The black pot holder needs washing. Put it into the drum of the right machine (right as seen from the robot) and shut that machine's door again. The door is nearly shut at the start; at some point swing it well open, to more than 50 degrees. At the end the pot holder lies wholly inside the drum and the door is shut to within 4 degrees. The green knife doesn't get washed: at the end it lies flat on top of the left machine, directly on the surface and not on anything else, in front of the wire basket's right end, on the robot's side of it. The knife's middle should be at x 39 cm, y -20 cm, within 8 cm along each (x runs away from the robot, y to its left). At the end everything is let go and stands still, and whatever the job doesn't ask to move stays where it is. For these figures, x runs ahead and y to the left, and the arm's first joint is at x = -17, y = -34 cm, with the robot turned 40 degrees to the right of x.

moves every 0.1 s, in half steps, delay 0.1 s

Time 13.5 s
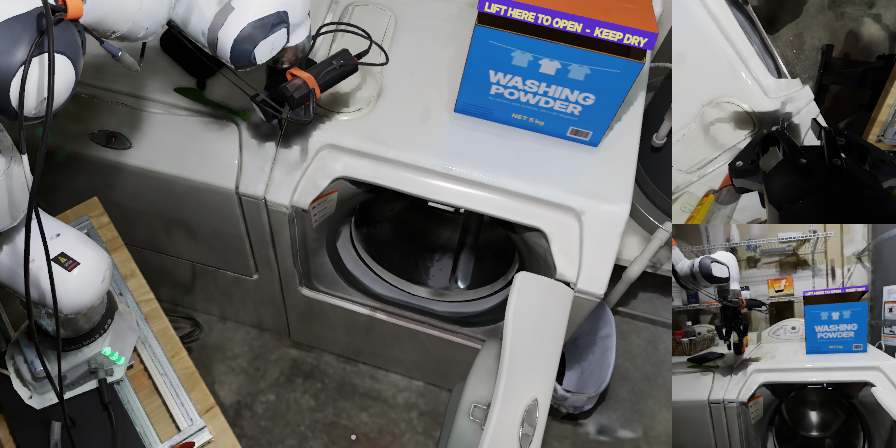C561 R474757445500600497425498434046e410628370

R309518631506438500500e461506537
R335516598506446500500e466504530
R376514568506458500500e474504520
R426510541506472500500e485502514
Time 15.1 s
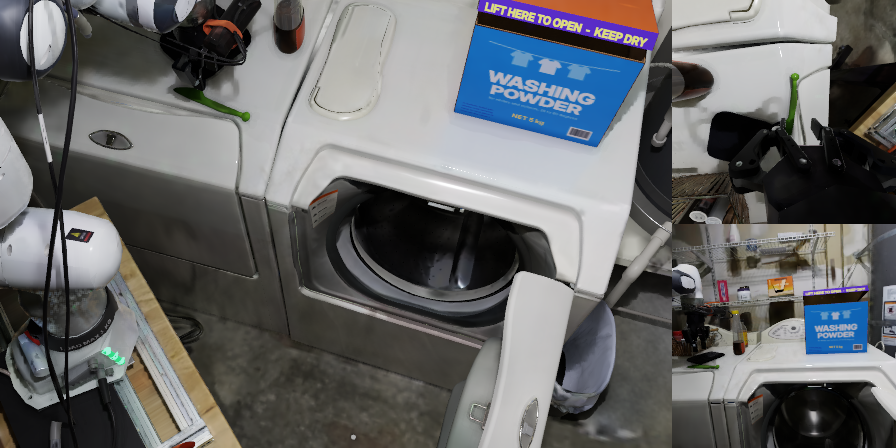C561 R436761469500600500458500409046e402629377

R498500495
R497500497
R497498497
R496498499
R496496499
R498496499
R498496499
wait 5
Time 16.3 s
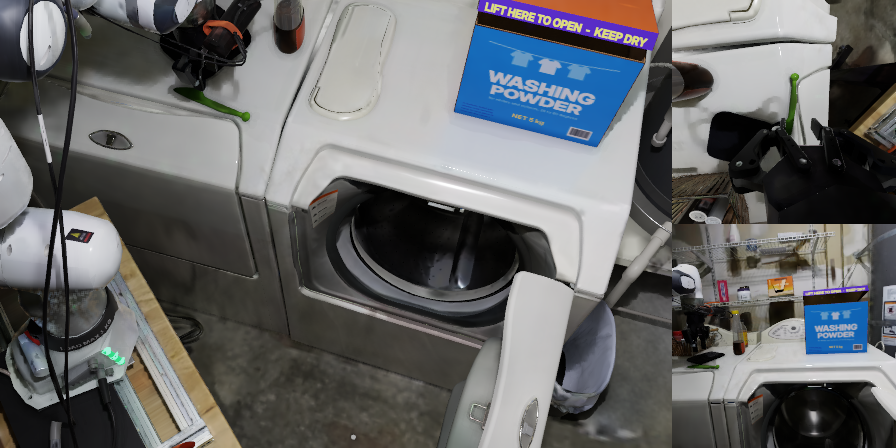C561 R436761469500600500458500409046e402629377

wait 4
R504530499500504500500
R511556500500508500500
R513572500498510499500
R513580505498508499500
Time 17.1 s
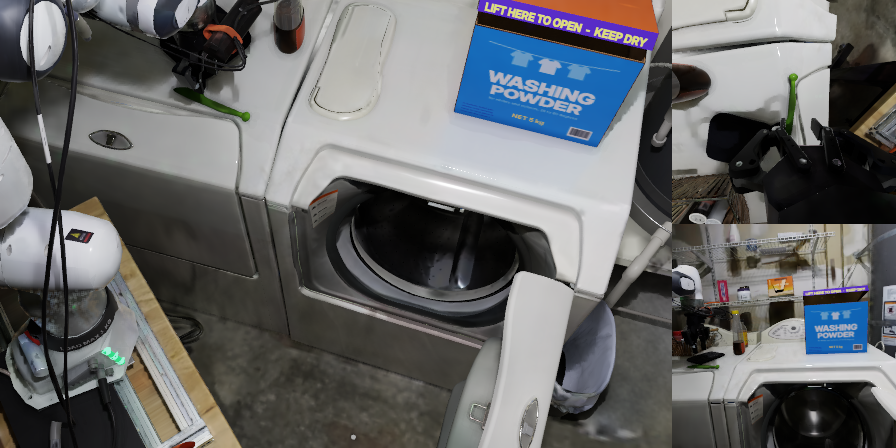C561 R436763468500600501457500410046e402629378

R512576508498506499500
R509566512
R507546511
R506536513
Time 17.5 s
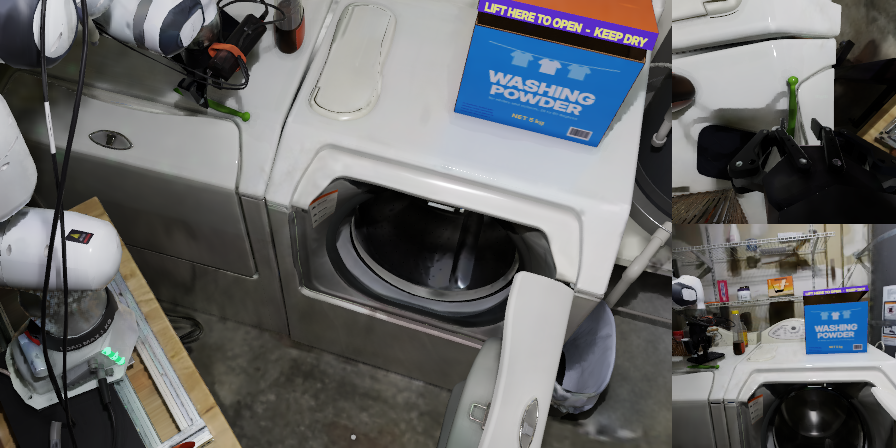C561 R437773467500600500454500411046e403632384

R506530513
R506528513
R506524513
R507526511
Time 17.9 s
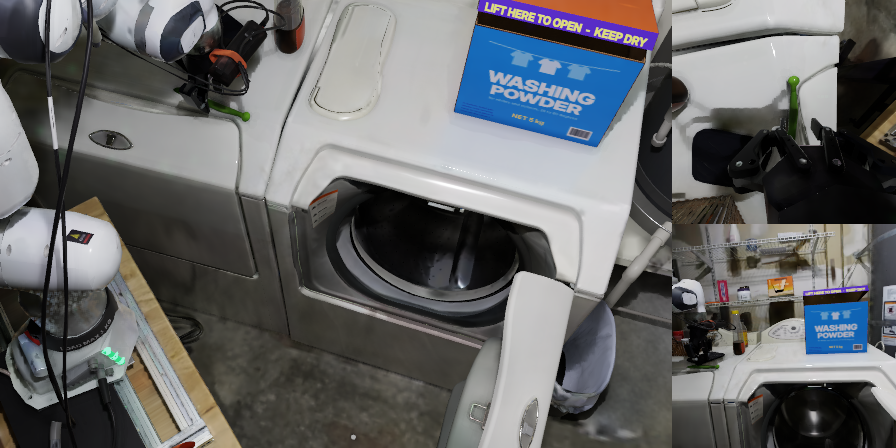C561 R437776467500600500453500412046e404633387

R507528511
R507526511
R507524511
R507522511
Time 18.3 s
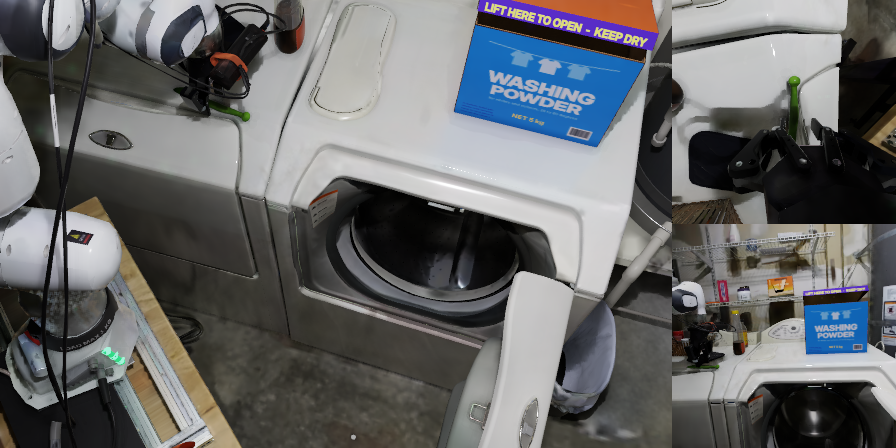C561 R437778467500600500453500412046e404634388

R506520513
R506518513
R506516513
R506514513
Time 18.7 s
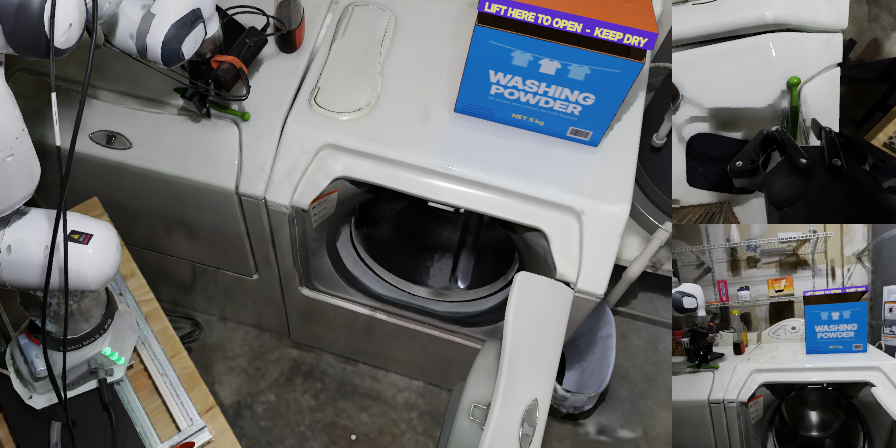C561 R437779467500600500453500412046e404634389

R506512513
R506512513
R505508510501500498460
R504504508500500500460
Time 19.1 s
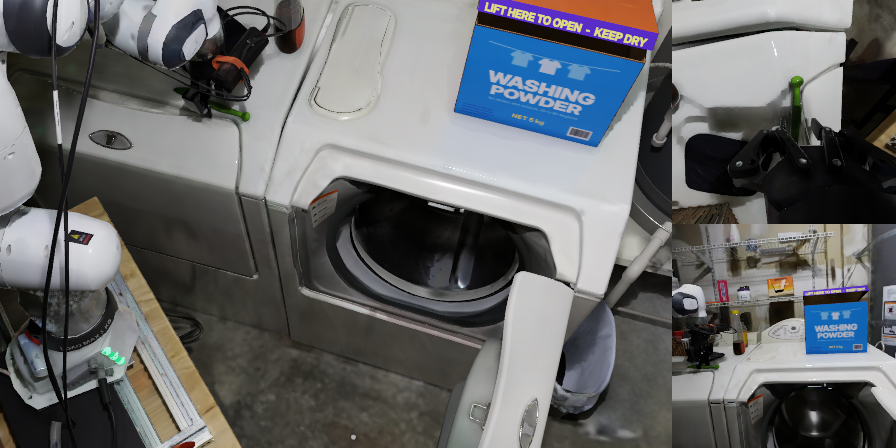C561 R438780468500600500454500411043e404635390

R501502503500500500460
R500498500500500500467
R499498497500500500476
R499496497500500500484
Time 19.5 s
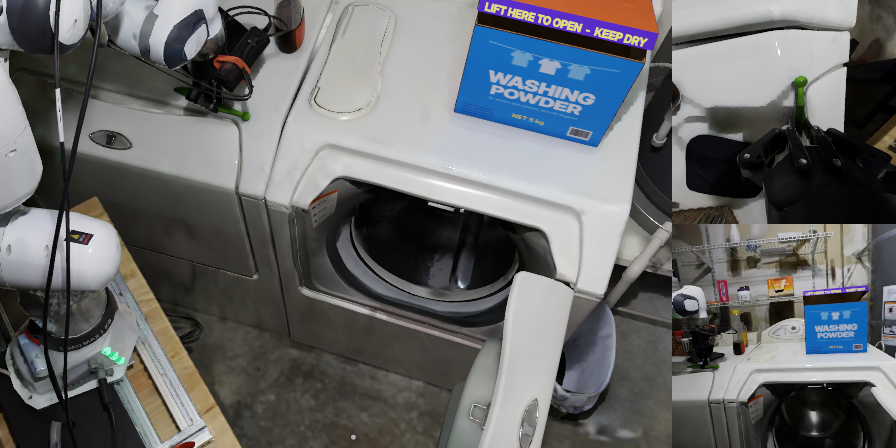C561 R438781469500600500454500411016e404636391

R499496497500500500484
R499496497500500500484
R499496497
R499496497
R499496497
R499496497
R499496497
R499496497
R499498497
R499498497
R499498496
R498500495
R498500495
R498500495
R499500496
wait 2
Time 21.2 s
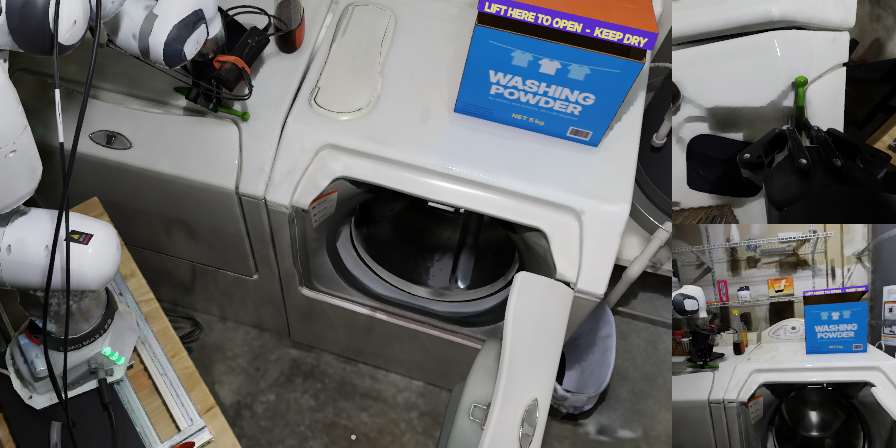C561 R438781469500600500454500411016e404635391

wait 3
R492460506498504499490
R483420511498506499490
R458420528498516499490
R438434544500522500490
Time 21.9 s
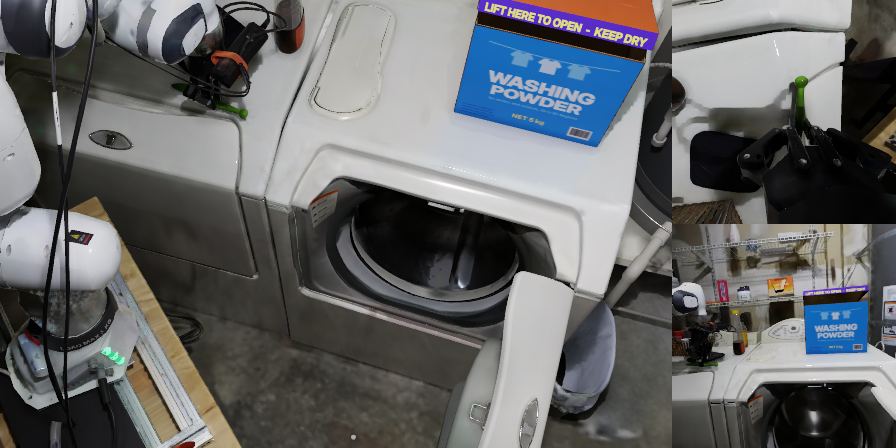C561 R437776469500600500452500412016e404634389

R429460551500526500490
R423486555496528499490
R423502560496530499490
R427508563496530499490
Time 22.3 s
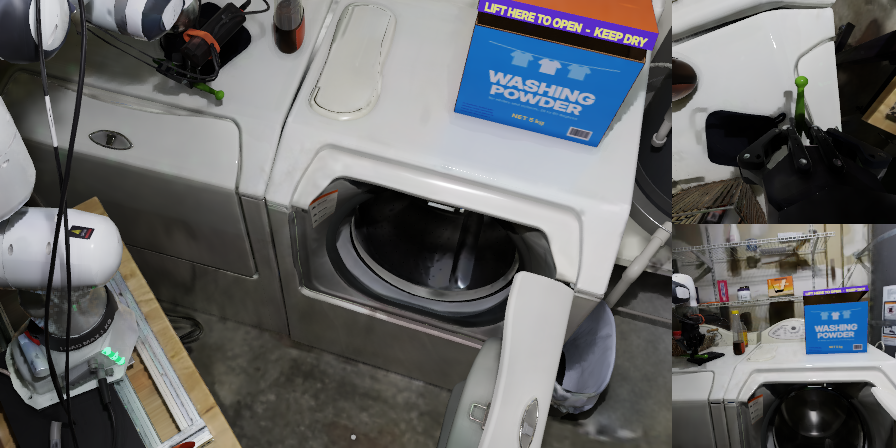C561 R426768475499600502442501418016e400632385

R427512567496530499490
R426514569494532498490
R428514570494532498490
R426516571494532498490
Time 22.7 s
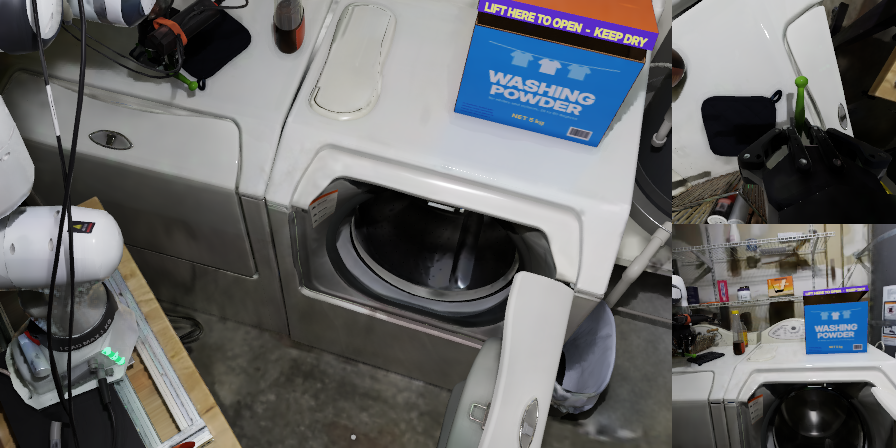C561 R414767482499600502431501427016e397633388

R423516572496532499490
R426516571496530499490
R432534565496528499490
R441554559496524499490
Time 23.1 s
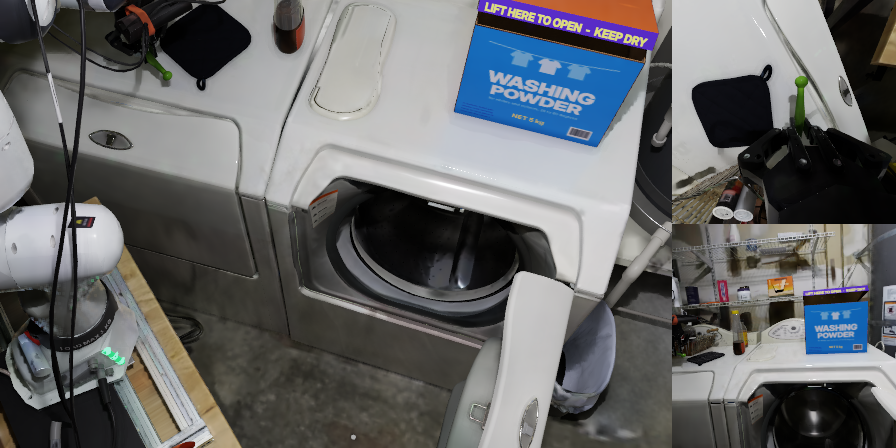C561 R402767491500600502421501439016e393636393

R461562543496518501490
R478566532496512501490
R491556526497508501490
R495544526500506500490
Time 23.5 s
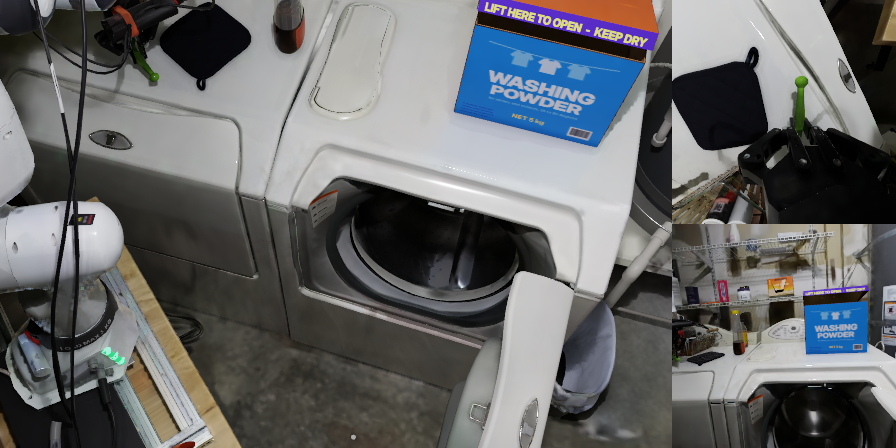C561 R398773494500600499418500443016e391639398

R495534526
R495528526
R494526523
R494526523
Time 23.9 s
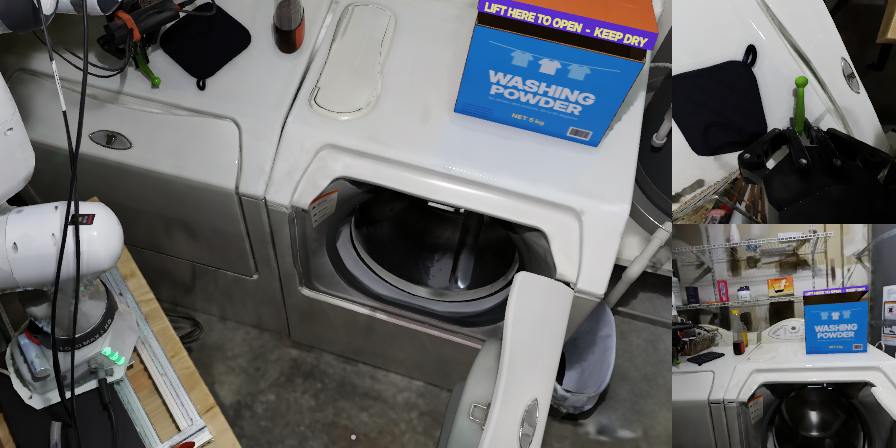C561 R398776494500600499417499444016e391641400

R494524523
R494524523
R494522523502504501520
R492522523502504501521
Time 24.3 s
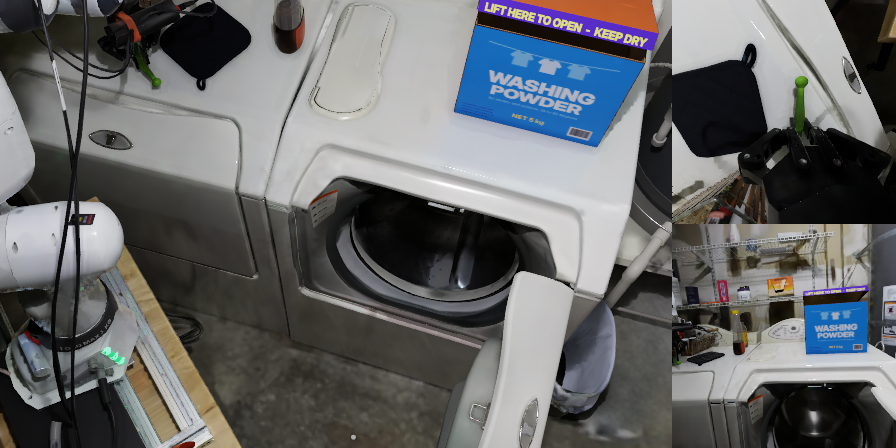C561 R398777494500600499417499444016e391641401

R492520523502504501520
R492520523502504501512
R493518519
R495514513
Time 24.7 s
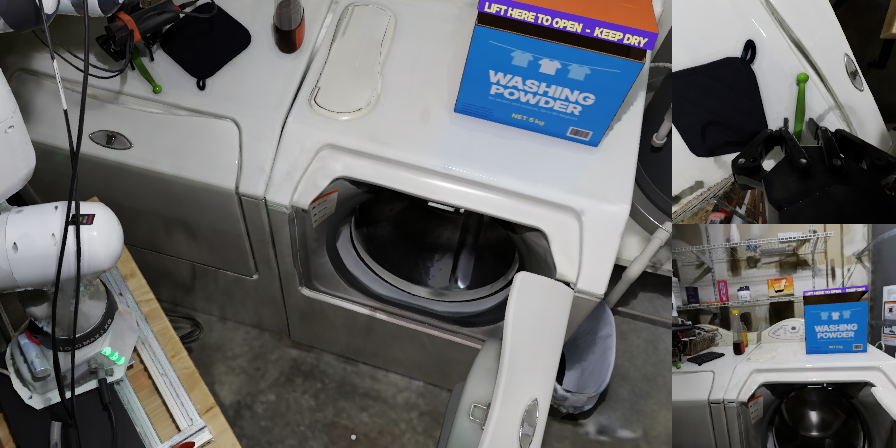C561 R398778496500600499417499445036e391642402

R497508508
hold
hold
R501494498
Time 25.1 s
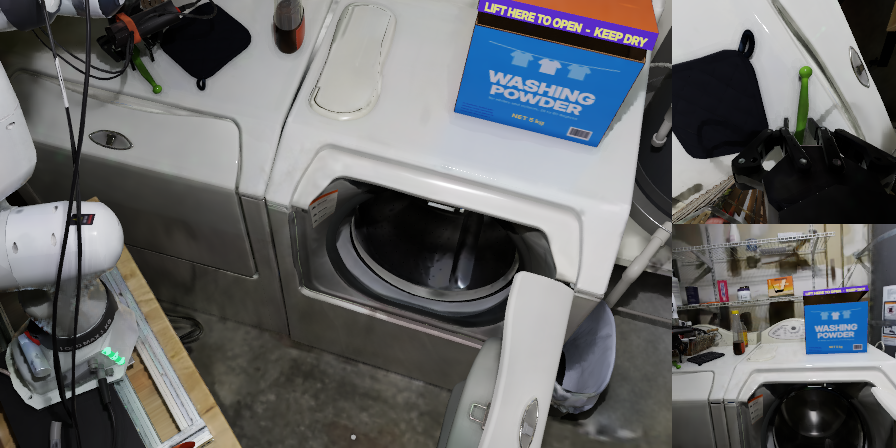C561 R397780497500600499416500445036e390644404

R501496496
R501496496
R502472494
R502446494
R500408494500500500519
R501376490498500499519
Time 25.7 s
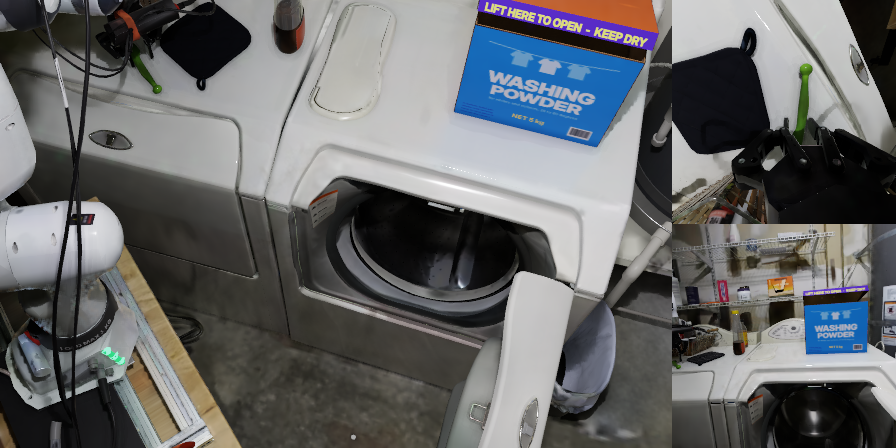C561 R397776499500600501416500446038e390642401

R504398484496500499517
R505430480494500498508
R508468477495498496500
R510494478493498495500
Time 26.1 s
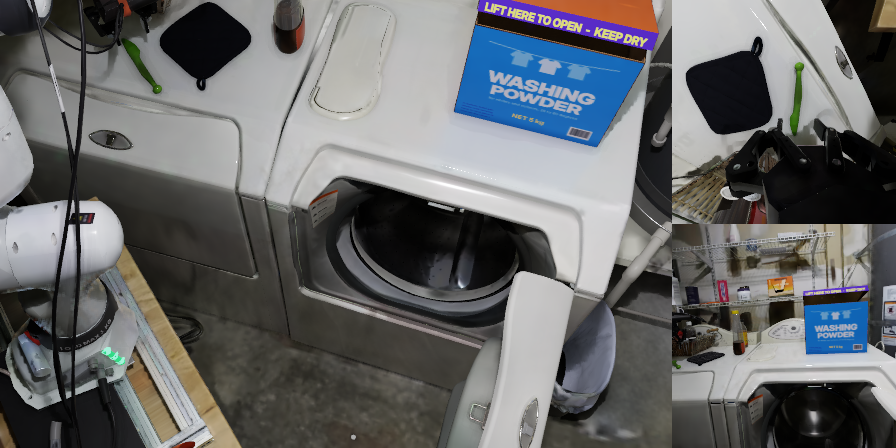C561 R396763500498600503416500446055e391638396

R510504478493498495500
R510504478493498495500
R508502484495498496500
R506498489
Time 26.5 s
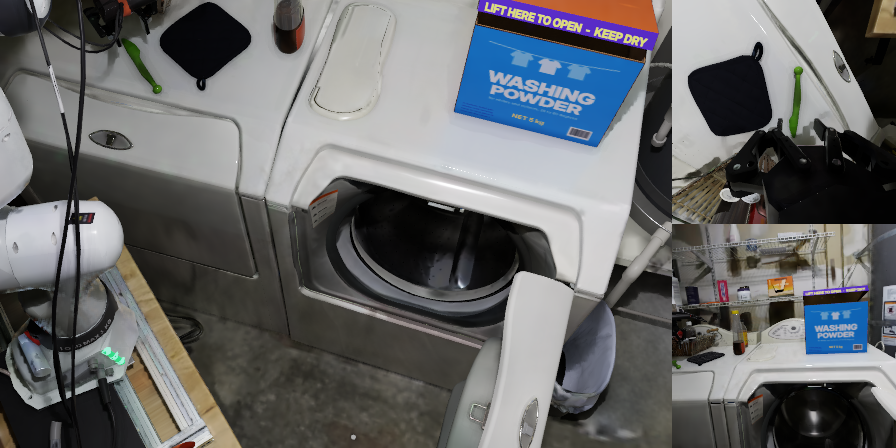C561 R397764498499600500416500446055e391638395

R502496494
R501496496
R501494498
R499494497
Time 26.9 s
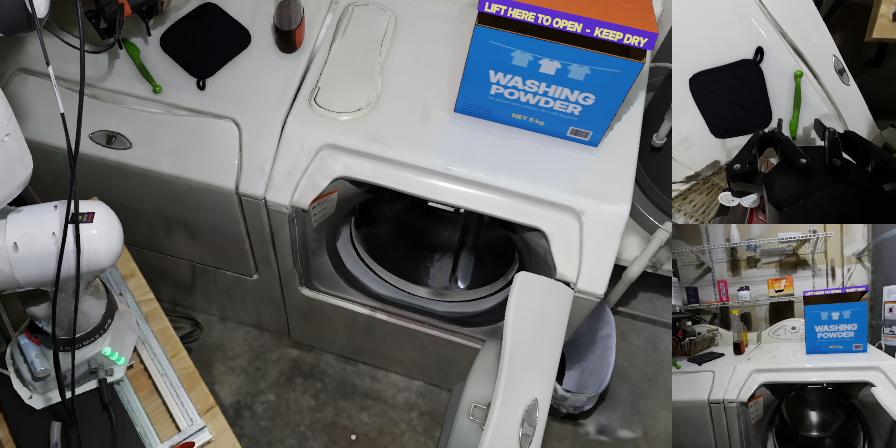C561 R397764497500600499416500445055e391638395

R499496497
hold
hold
hold
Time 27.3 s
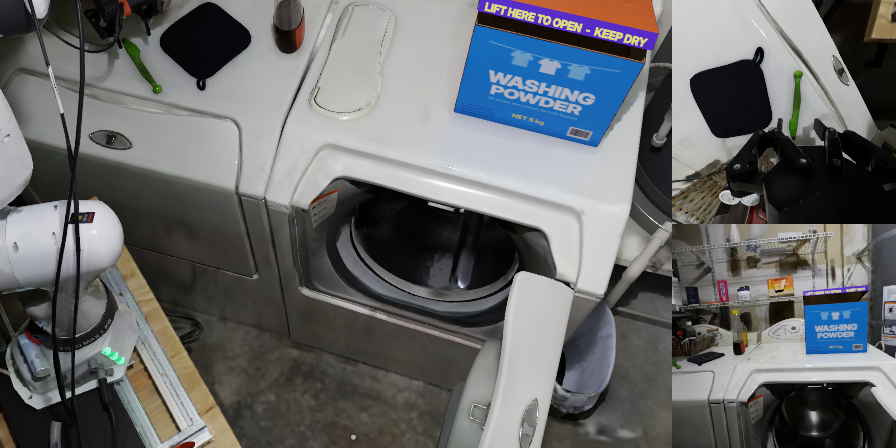C561 R397763497500600499416500445055e391637395

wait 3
R501500503e500500500
R506500502500494500500e502500501
R515500501500488500500e502500501
R526498499500478500500e504500499
R537498496500470500500e505498498
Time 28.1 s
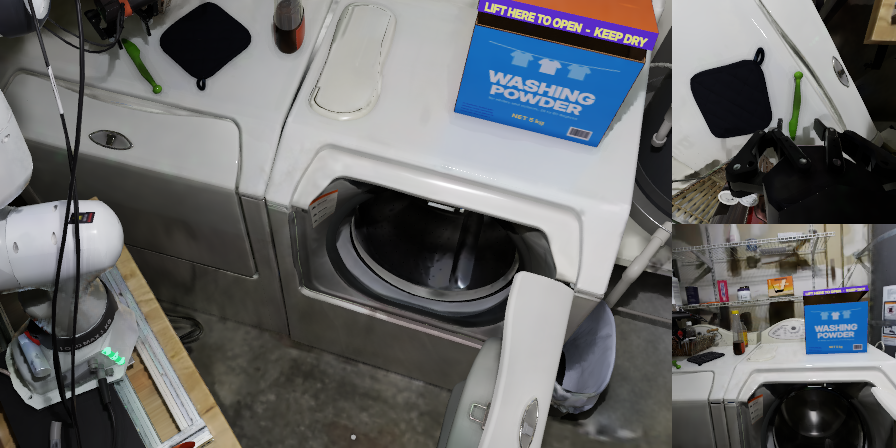C561 R398763497501600499418500443055e391637395

R544498495500462500500e507498498
R548496492499456502500e508498496
R550496490499452502500e508496496
R553494489499448504500e508496494
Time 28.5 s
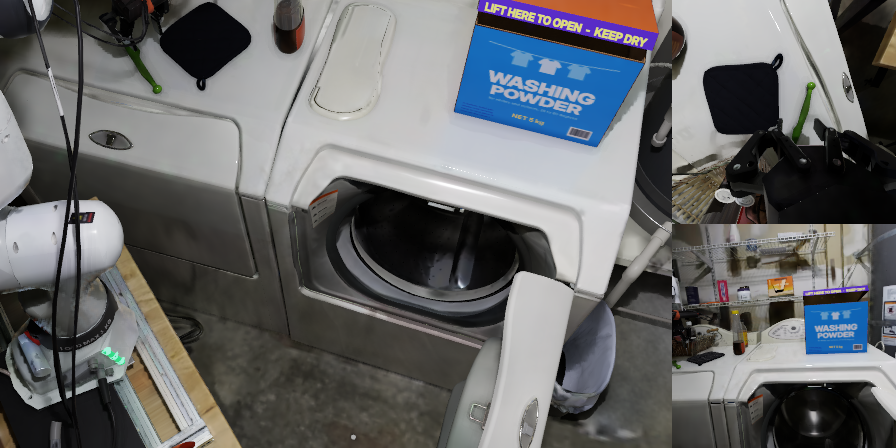C561 R405763496502600499429501430055e392637395

R553494487499446504500e508496494
R552494487501444504500e508496494
R550494486501442504500e508496494
R548494485500442506500e506496494
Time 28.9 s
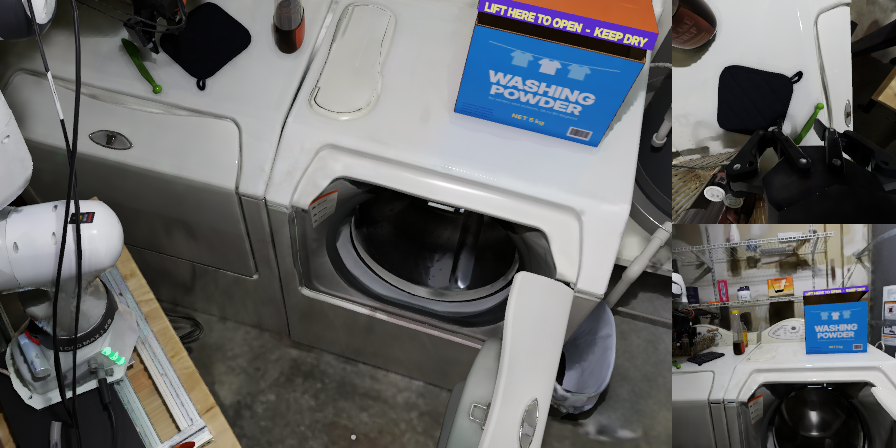C561 R415762494503600499450500414055e393637394

R547494487500444506500e506496494
R545494488500446506500e506496494
R540494489501448504500e506496494
R536494489502452505500e506496494
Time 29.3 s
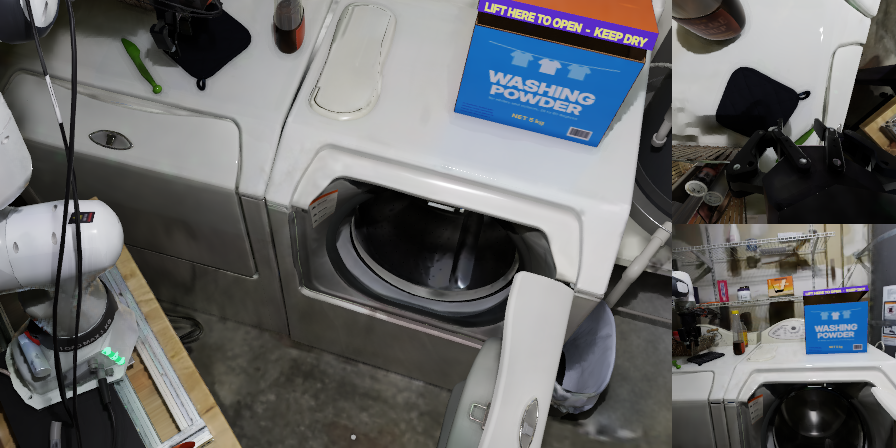C561 R423762492503600499475499403055e394636393

R529494489502458505500e505496493
R522494491502464507500e504496495
R515494495502472505500e504498495
R507496498502480505500e501498496
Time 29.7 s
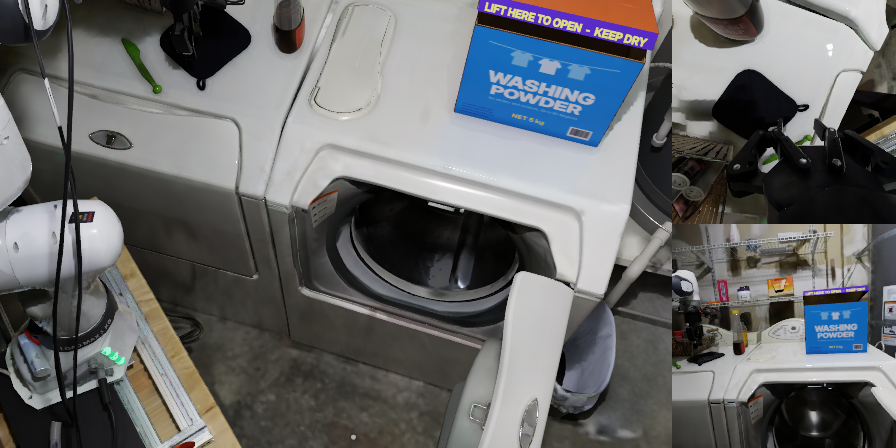C561 R429761489502600499495499400055e395636393

R499496502502486505500e501498498
R495498502502492505500
R494498504502494505500
R492498504502496505500
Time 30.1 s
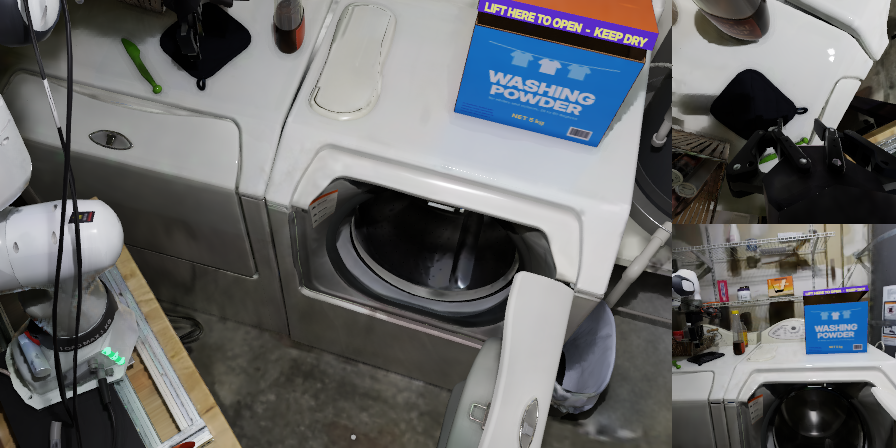C561 R430761489502600499500499400055e396636392

R494498504502496505500
R497498503
hold
hold
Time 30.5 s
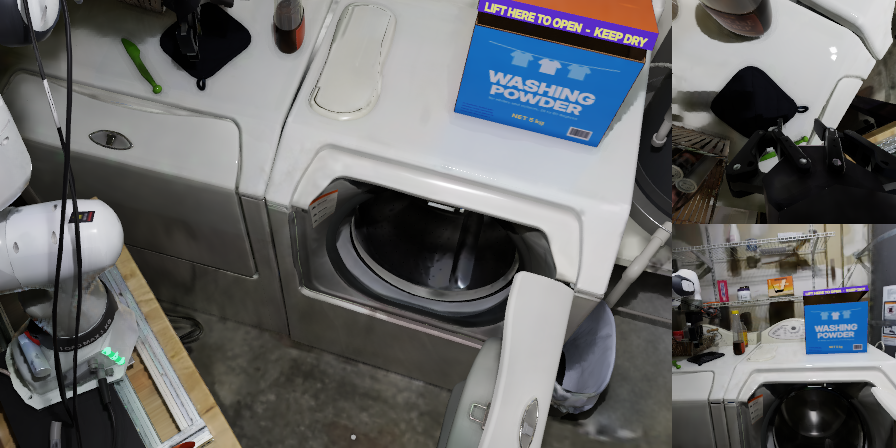C561 R430761489500600500502500400055e396635392

hold
hold
hold
R500530506
R502556513500496500500
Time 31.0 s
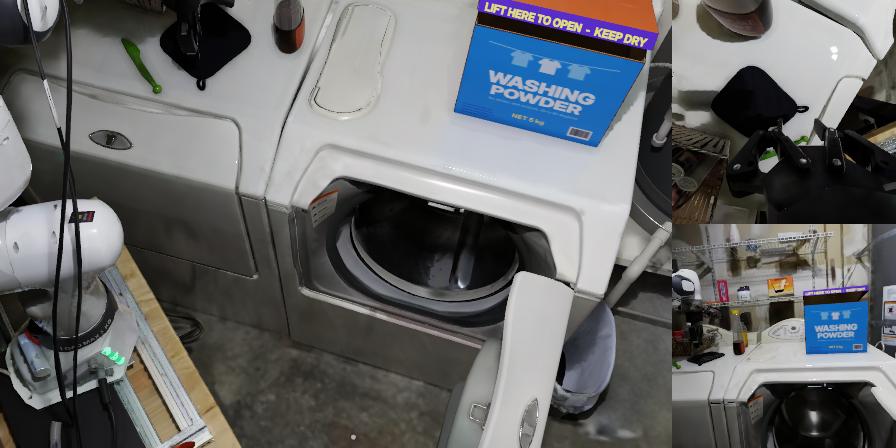C561 R430761489500600500502500400055e396636393

R503572516
R507582522
R509578522
R509570522
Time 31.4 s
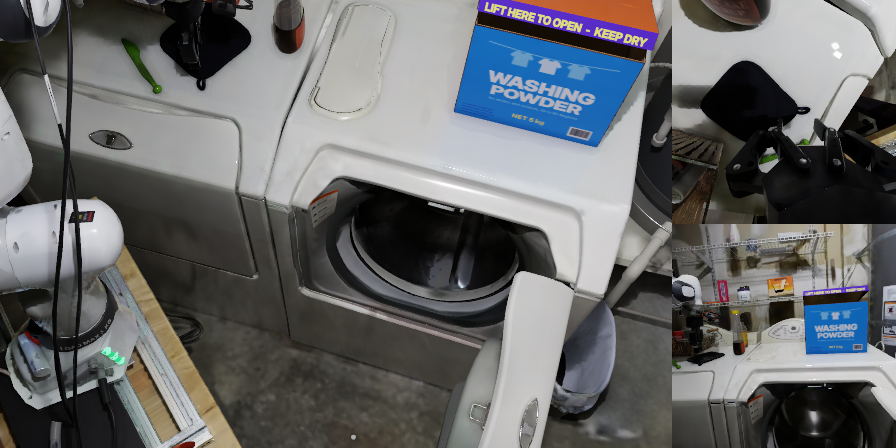C561 R429769489499600498504499400055e395638396

R511548523
R511540523
R513534524
R511532523
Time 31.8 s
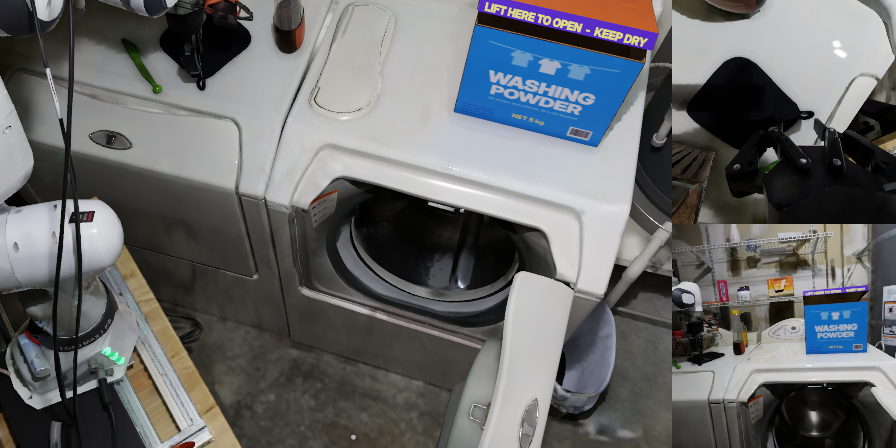C561 R428774489499600498504498400055e394640400

R511528523
R511530523
R511532523
R511528523
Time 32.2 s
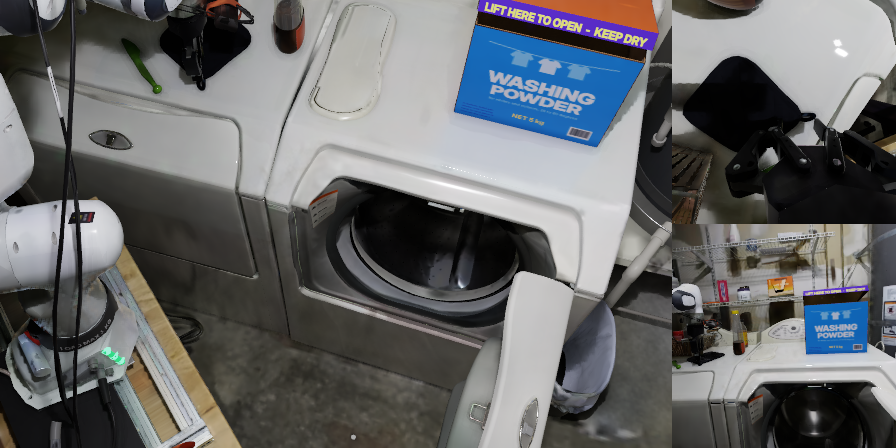C561 R429776489499600498504498400055e394641401

R511528523
R511526523
R511524523
R511524523
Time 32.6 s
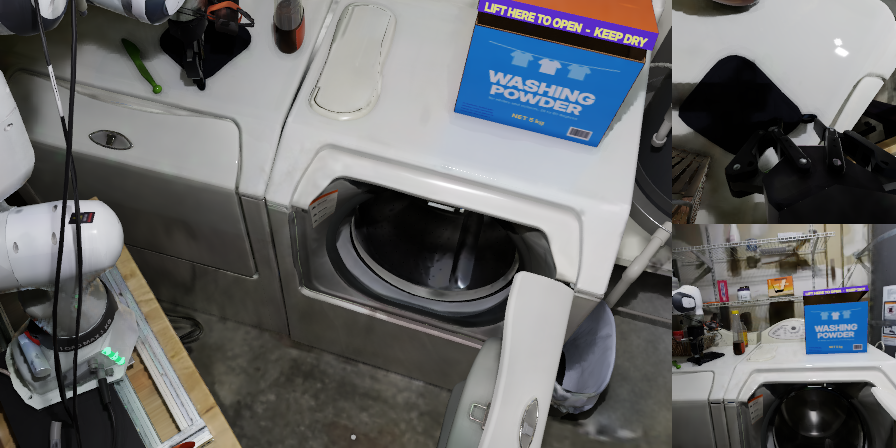C561 R429778489499600498504498400055e394642402

R511520523503498499460
R511518523503498499460
R510518525503498499460
R509516522503500499460
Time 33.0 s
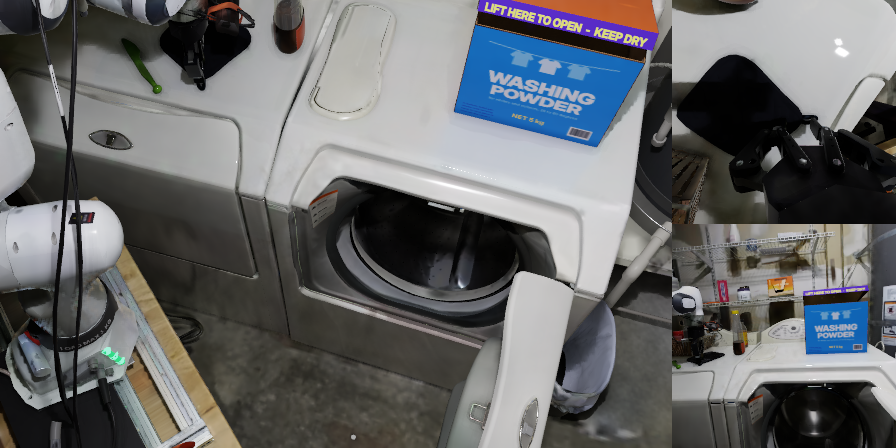C561 R429778489499600498505498400038e394643402

R510516520503500497467
R508512513503500499476
R505514504501500498485
R502512501501500498487
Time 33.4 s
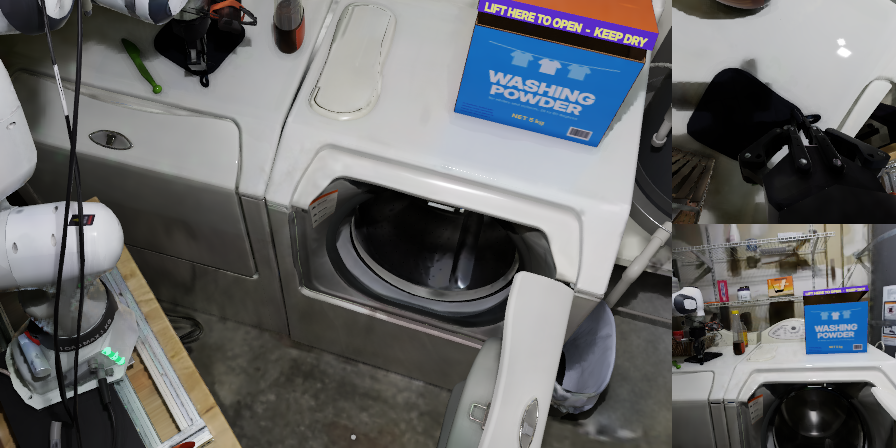C561 R430779492500600500505500400013e395644403

R503510499501500498487
R501510498501500498487
R501510498
R501510496
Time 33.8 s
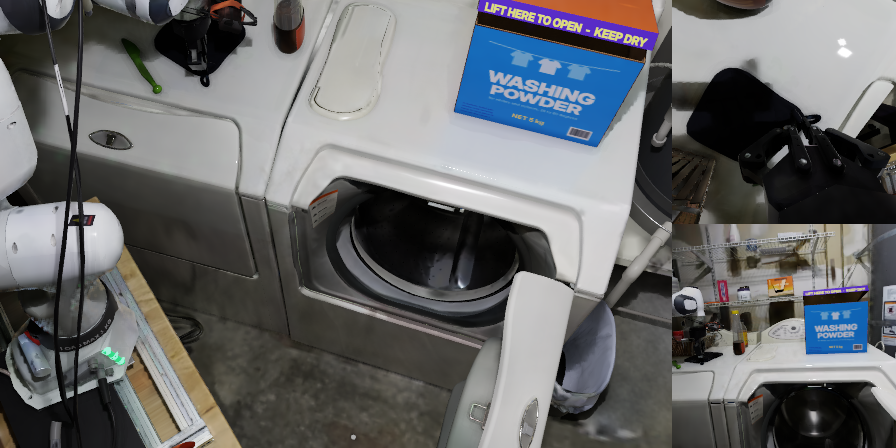C561 R430779492500600500505500400013e395644404

R499508496
R499508496
R499508496
R499508496
R499508496
R499508496
R499508496
R499508496
R499508496
R499508496
R499478496
R499446496
R499404496
R499364491
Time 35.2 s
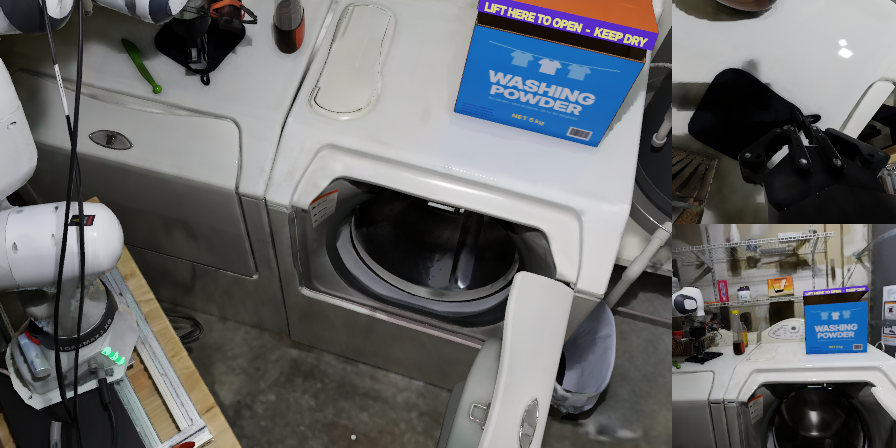C561 R430778493500600501505501400013e395643403

R497330484
R493360478
R491356471495504502490
R498358457494508500490
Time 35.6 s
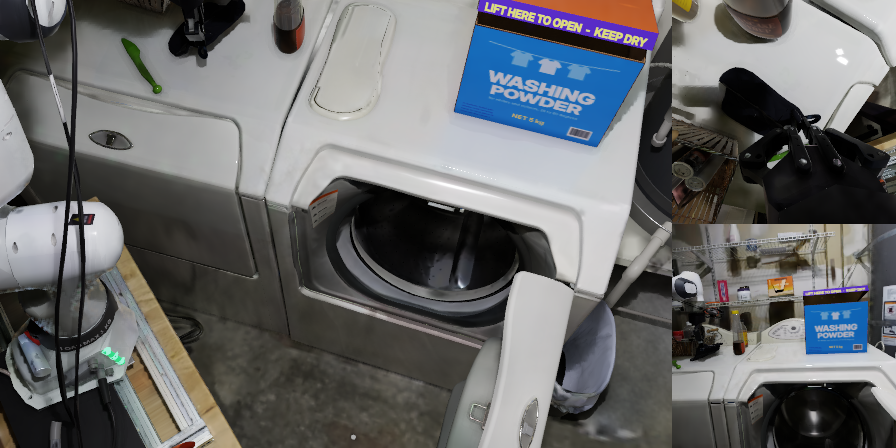C561 R431760495500600503506503400013e396637395

R508348448494512500490
R525344430494520500490
R536346411496528501490
R545380399497536501490
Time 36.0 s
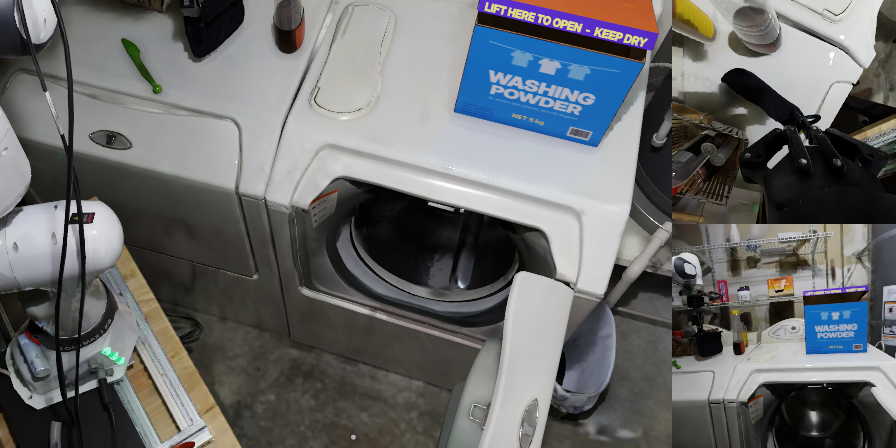C561 R434740491500600502501502400013e398632385

R547416393497540501490
R537452396499538504490
R536482394499540504490
R538498393499544504490
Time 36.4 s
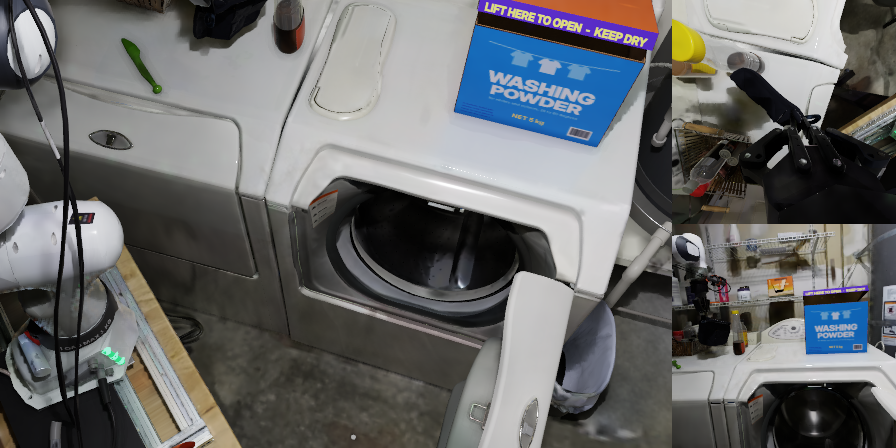C561 R443728481501600503484503401013e401627373

R531504407499538502490
R533506408503540503490
R536506411506544502490
R530504422506538502490
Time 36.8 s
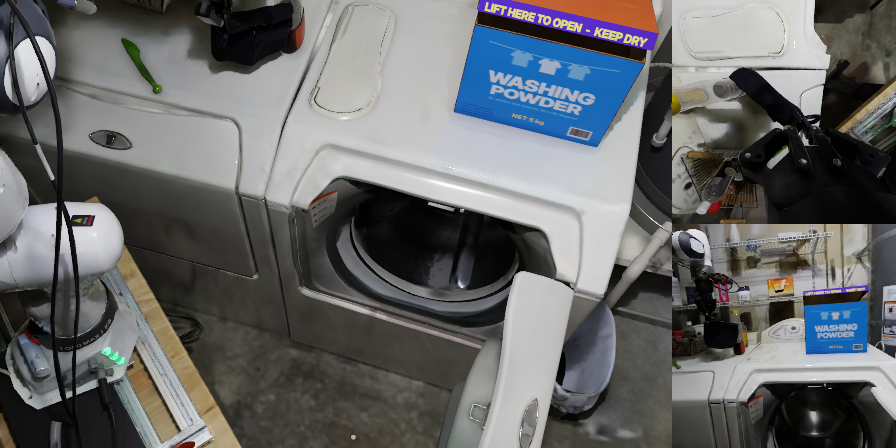C561 R451729469500600502462502407013e404626364

R534504417506540502490
R535504413508542503490
R529504423508538503490
R532506418508540503490
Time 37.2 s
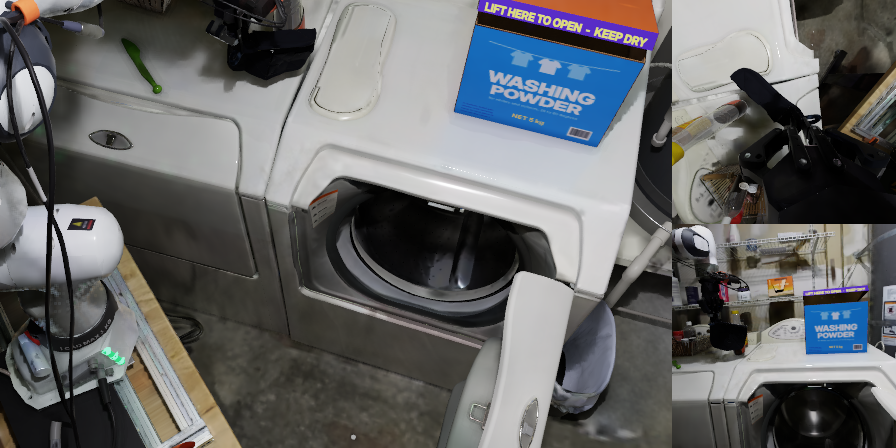C561 R458730461500600504447503415013e405625358

R535506415508542501490
R527506425506538500490
R530506422508540503490
R531508420508542503490
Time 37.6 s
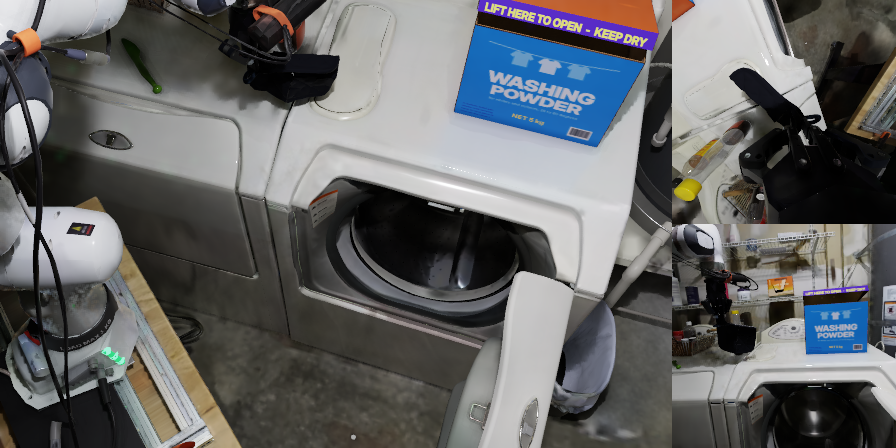C561 R465732451501600506432505427013e406625352

R527506429508536503490
R529508423508538503490
R532510422508542503490
R525510430506538500490
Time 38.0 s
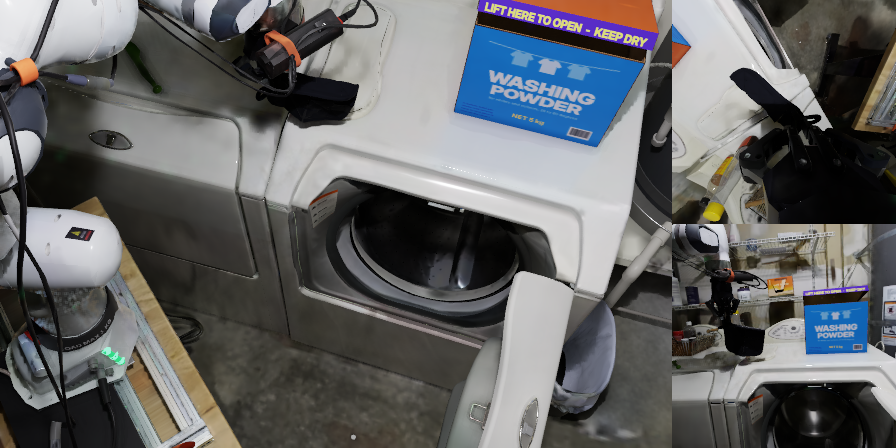C561 R473733442501600508419506441013e406625347

R530514428508540501490
R531518426510542501490
R525518437509536503490
R528526434509538503490
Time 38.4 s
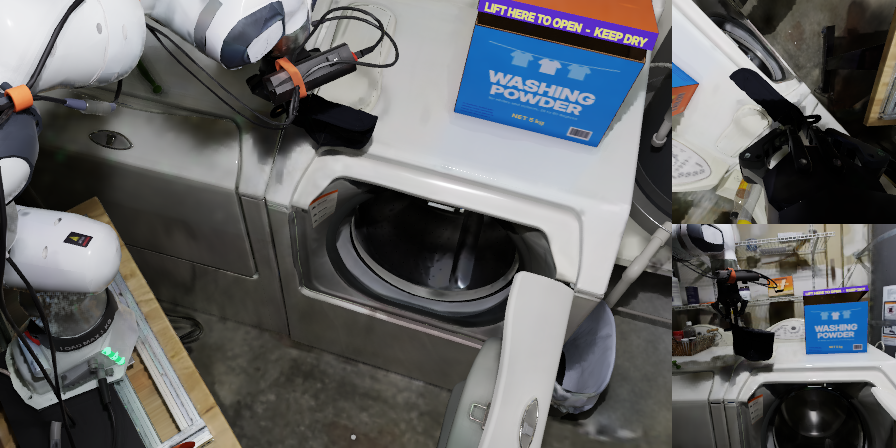C561 R480735433503599510409507458013e406625343

R530532434511540504490
R522530444511536504490
R524538445513538505490
R526544446515540505490
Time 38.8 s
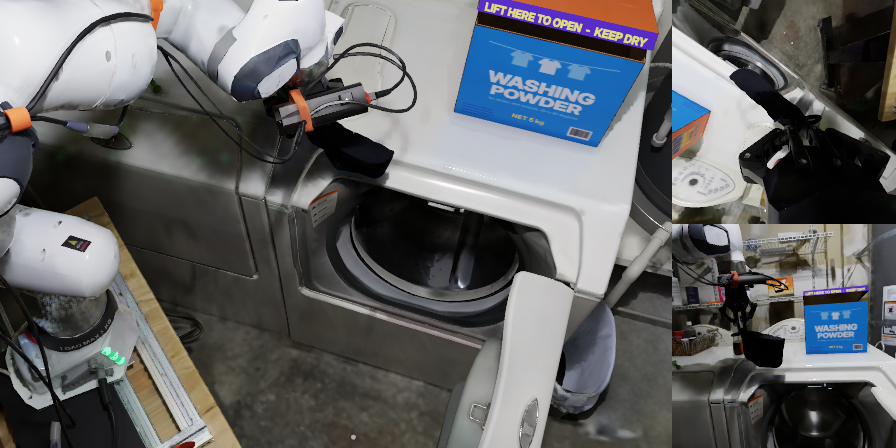C561 R488739424505599513403508475013e406625341

R521544454515536505490
R525554454517536506490
R529562455517538506490
R525560460515534505490
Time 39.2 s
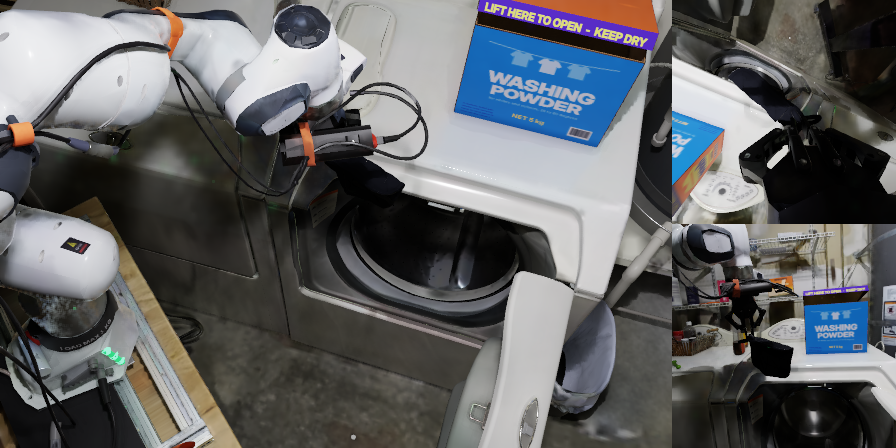C561 R494745417507598520401508494013e407625341

R526566463515532505490
R529572468517532506490
R527570473517530506490
R524572475515526505490
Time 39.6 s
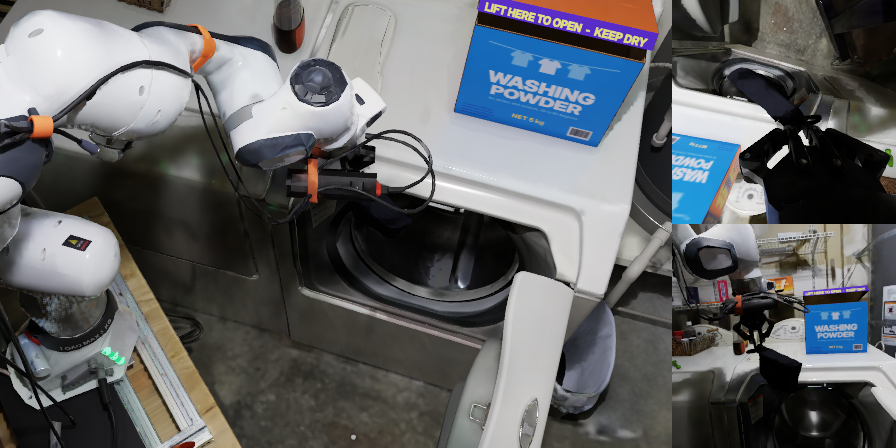C561 R500753410509596527401505513013e410625346

R517556481510520501490
R521554482508518501490
R522540491504514499490
R527544489506516500490
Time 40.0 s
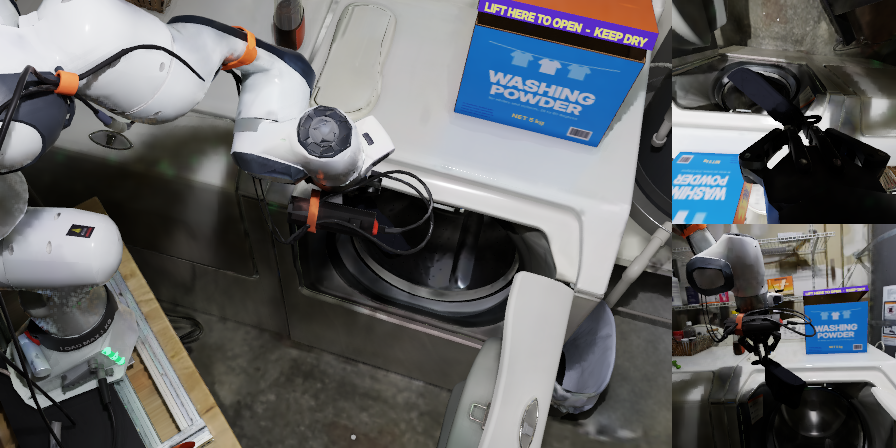C561 R503762406511594534404502526013e413627359

R533556484512520502490
R538570482518524504490
R542576477518524504490
R546580478520524505490
